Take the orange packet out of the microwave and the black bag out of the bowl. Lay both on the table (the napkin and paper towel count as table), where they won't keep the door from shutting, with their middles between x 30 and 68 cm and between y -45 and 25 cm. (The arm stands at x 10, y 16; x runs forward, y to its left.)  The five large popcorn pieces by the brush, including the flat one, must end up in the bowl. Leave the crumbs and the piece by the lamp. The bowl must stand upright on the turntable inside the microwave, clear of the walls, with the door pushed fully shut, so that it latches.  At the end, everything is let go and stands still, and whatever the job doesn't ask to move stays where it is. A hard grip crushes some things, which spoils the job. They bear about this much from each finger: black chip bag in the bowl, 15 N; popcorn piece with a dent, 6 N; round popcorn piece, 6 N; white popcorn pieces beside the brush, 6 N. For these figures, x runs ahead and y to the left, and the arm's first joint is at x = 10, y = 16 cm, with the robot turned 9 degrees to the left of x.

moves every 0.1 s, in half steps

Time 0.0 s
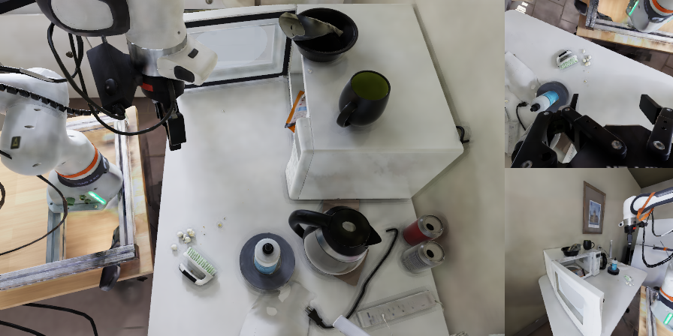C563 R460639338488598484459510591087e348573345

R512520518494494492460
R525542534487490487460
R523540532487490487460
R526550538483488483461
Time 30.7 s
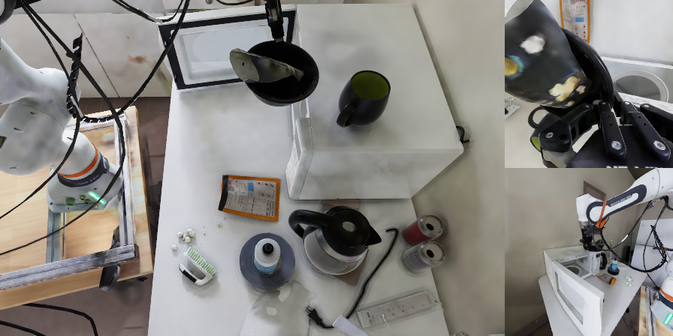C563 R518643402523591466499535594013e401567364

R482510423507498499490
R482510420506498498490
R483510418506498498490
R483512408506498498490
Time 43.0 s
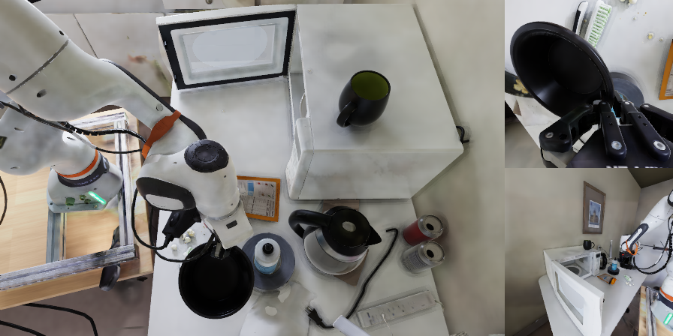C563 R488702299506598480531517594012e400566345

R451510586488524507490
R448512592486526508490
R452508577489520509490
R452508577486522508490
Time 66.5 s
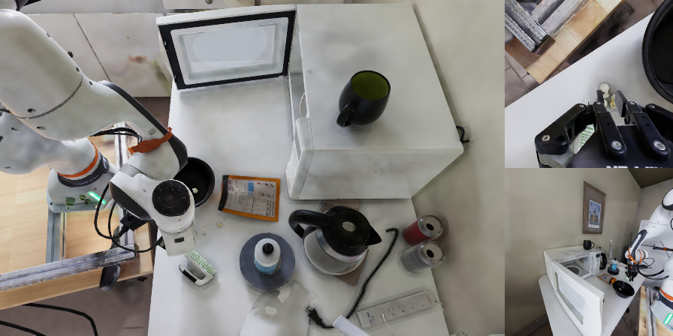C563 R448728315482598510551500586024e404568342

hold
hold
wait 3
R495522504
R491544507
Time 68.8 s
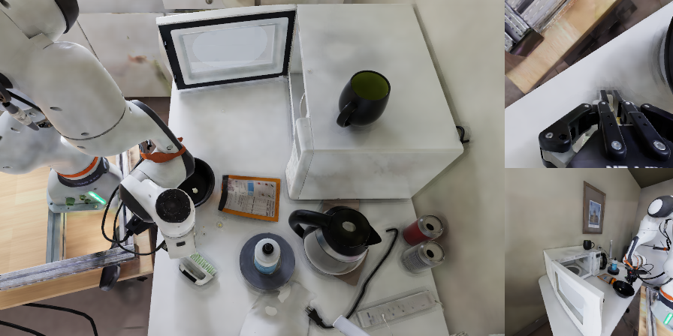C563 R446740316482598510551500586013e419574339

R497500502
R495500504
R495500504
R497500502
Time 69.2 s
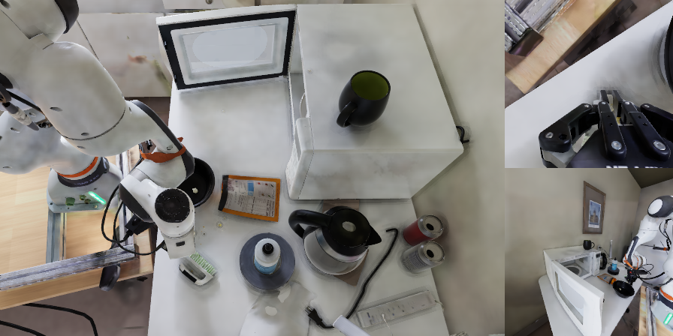C563 R446740317483598510551500586013e419573339

R497498502
R497498502
R500474500
R506450498
R511424494
R515402493
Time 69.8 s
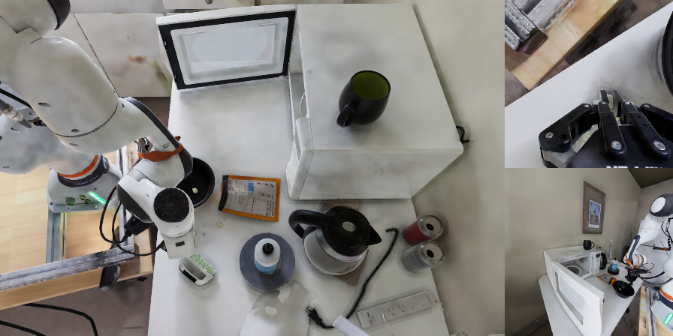C563 R446738316483598510550500586013e416572339

R513416497
R508438504
R501462507
R496480508
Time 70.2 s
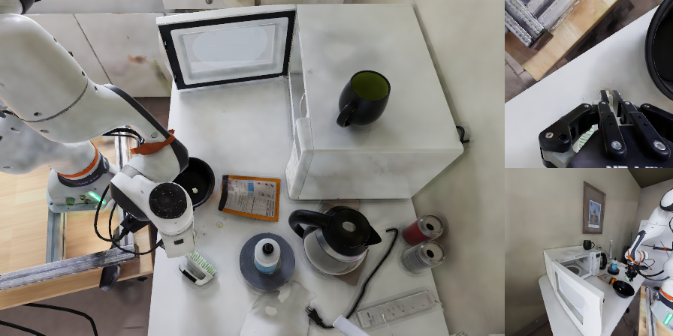C563 R449729315485598510550498586013e406568342

R495486507499502506500
R497488502499502506500
R501488502
R503490500
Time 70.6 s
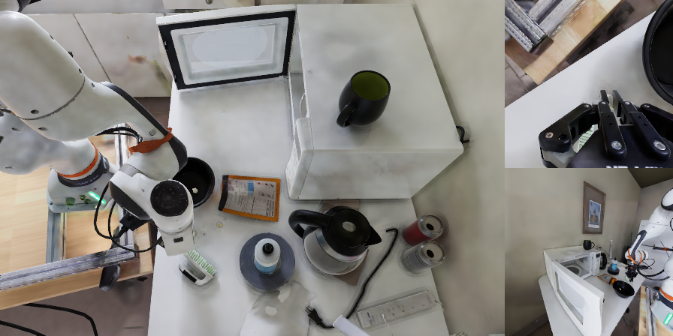C563 R447728316483598510551500586013e404568342

R503492498
R505496496
R502500496
R503502498
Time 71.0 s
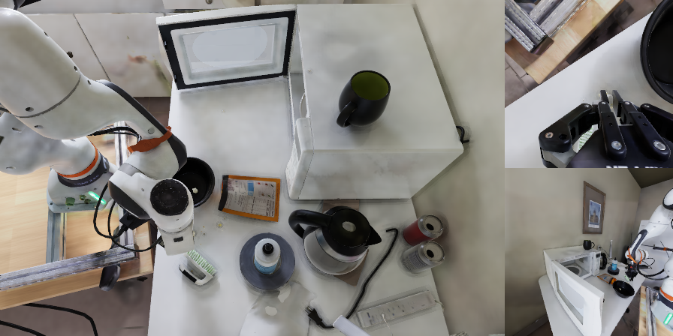C563 R448727316483598510551500586013e403567343

hold
hold
hold
hold
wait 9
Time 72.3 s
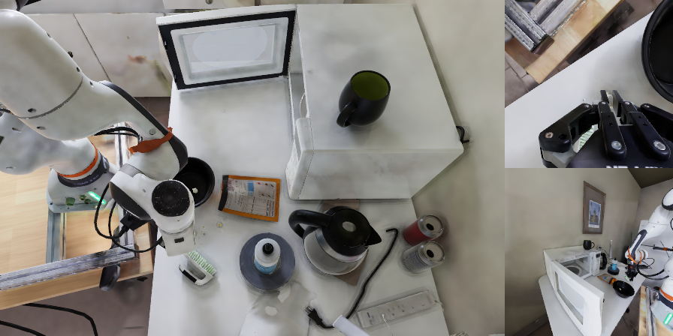C563 R448728315483598510551500586013e404568343

hold
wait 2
R502490519497508502500
R506480536495518507500
R506470562490530510500
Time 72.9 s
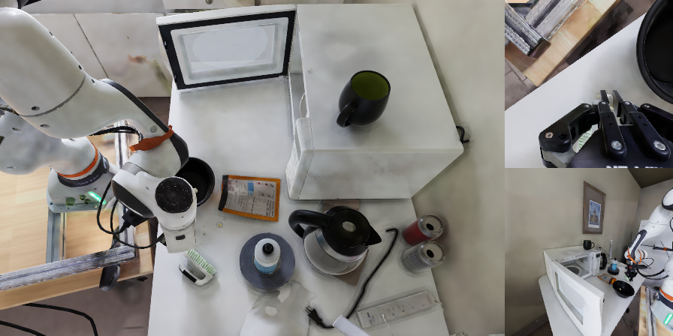C563 R448728318481598510555503583013e404567343

R508460581488536510500
R508460571489530506500
R502462576488530504500
R494468582487532506500
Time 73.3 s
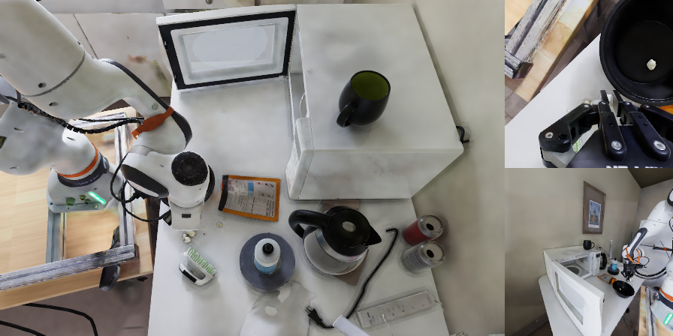C563 R451724329477597508567510573013e401566347

R488474581487532506500
R486488588485532504500
R483498591484530502500
R479506583485528504500
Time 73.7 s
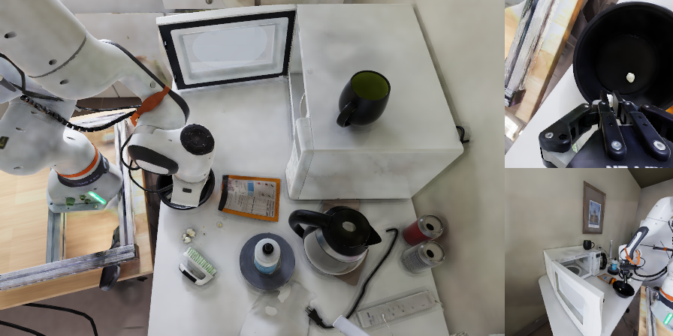C563 R451723342474597503576518562013e400566350

R475532561488522502500
R473558540493516498500
R477556519498512497500
R476560509499508498500
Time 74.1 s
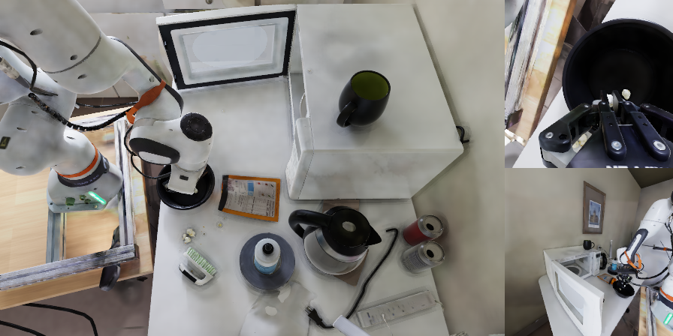C563 R449728348474596501580521557013e403566352

R483558504500506497500
R490542503500506497514
R491528502500504497514
R496514501500504497512
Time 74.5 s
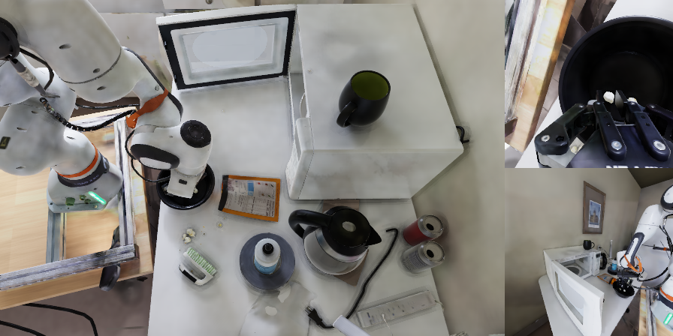C563 R446734349472596501580522556026e411569351

R500506500
R503502500499504496500
R504502499499504496500
hold
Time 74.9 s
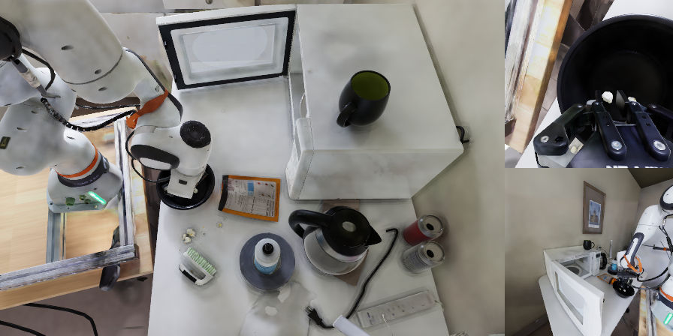C563 R447734349473596501581521555027e412569351

hold
R494502499
R494502499
R496500501
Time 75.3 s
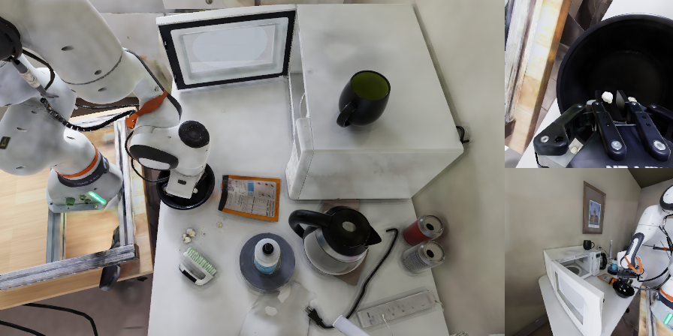C563 R447735349474597501581521555027e411569351

R506470498
R516438498
R523414474499512498500
R524398450499526498500
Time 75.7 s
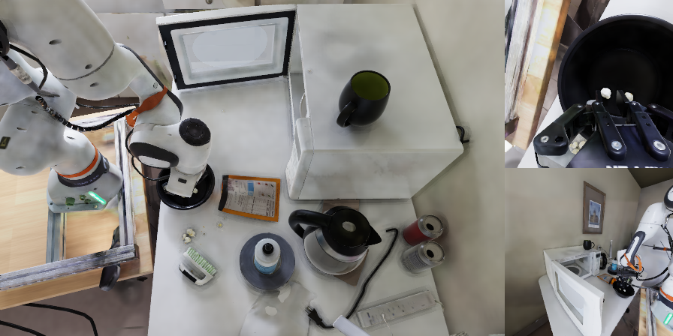C563 R448732349474597502582521553027e408568351

R517414425498538497500
R504438409498546497500
R496466406499550496500
R494484410502550496500
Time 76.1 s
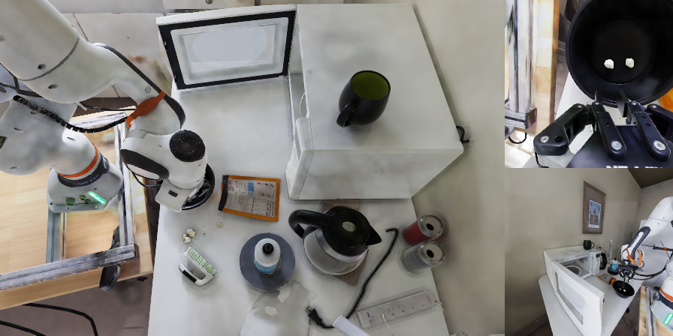C563 R451723335479598506593518531027e397565349

R498498417504550492506
R508504424506546488506
R512506444504534489500
R511512453507526489500
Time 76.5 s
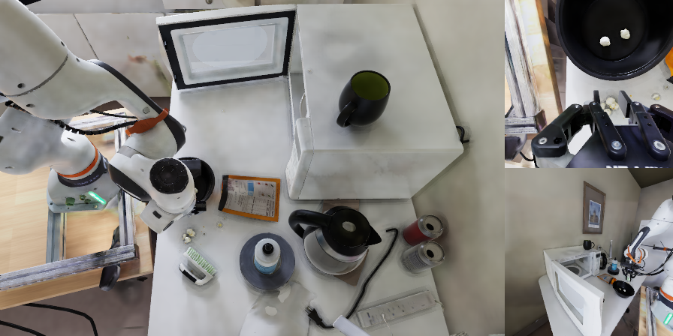C563 R451723326486598512599513509033e397566347

R513516459507522489500
R514516460507520489500
R513514462507516489500
R512512464505512491500
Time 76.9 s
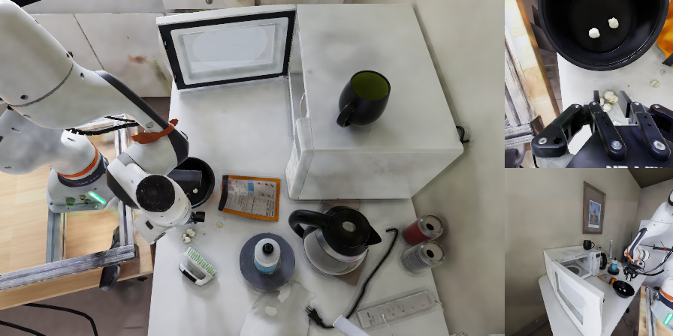C563 R452725322495598517600506495033e400566345

R514510466504508492500
R513510469504508492500
R513510472505508493500
R513510472505508493500
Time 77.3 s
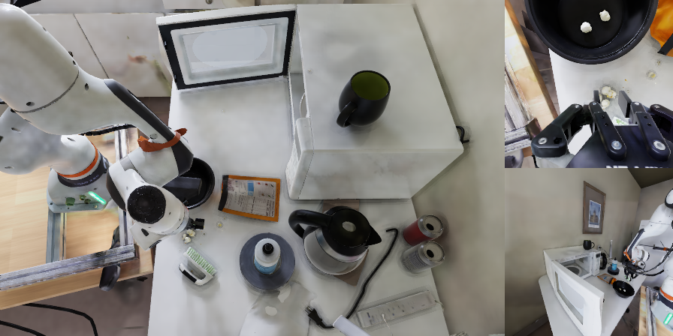C563 R453727319500598519599502488033e402567344

R513508474503504495500
R511504478
R510502484
R508500488
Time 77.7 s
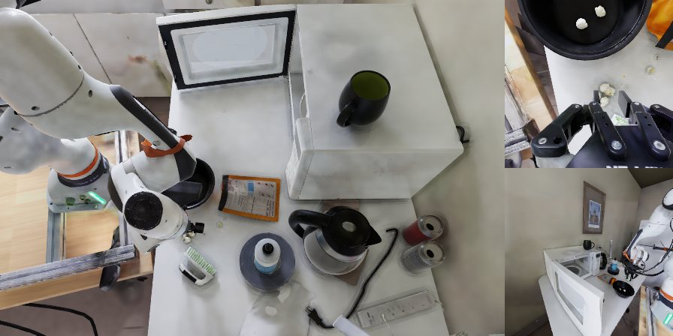C563 R454728318502598519599501486033e404567343

R508500488
R507500489
R507500489
R503500495
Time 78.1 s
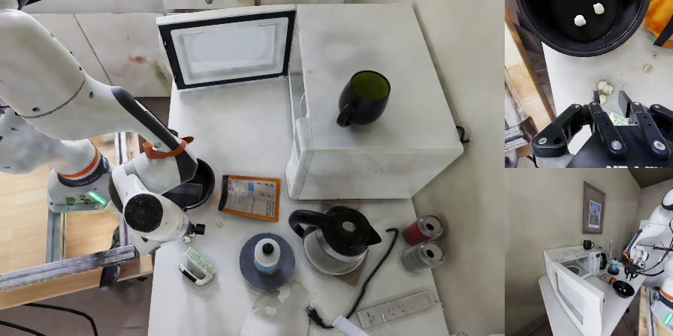C563 R454728316502598519599500487033e404568343

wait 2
R499498506
R499498506
R499498506
R499498506
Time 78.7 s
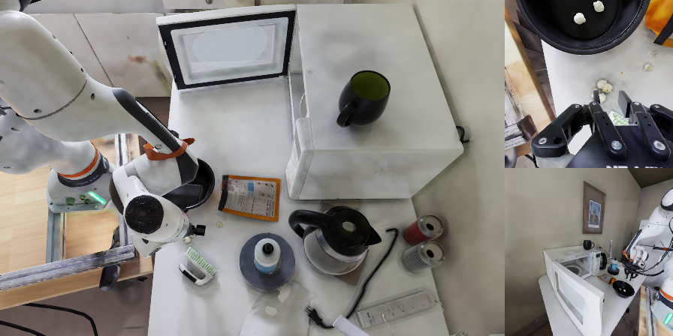C563 R455728316502598519599500488033e405568342

R501498504
hold
hold
hold
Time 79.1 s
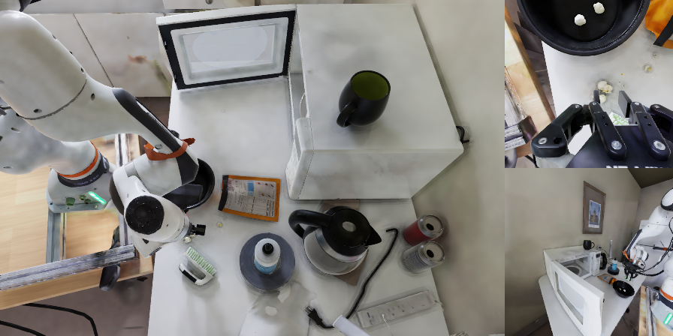C563 R455728316502598520599501488033e405568342

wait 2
R500498500500510500506
R498500501497518500506
R500502503496532501505
R497502502493542503500
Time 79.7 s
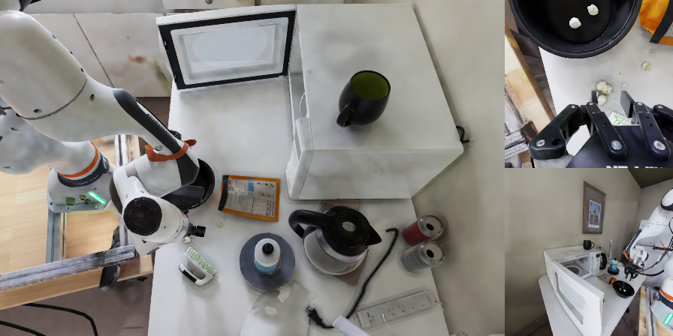C563 R455728316503598521598501481040e405568342

R495504504490550503500
R495506507487552503500
R495506509485552504500
R495506509485552504500
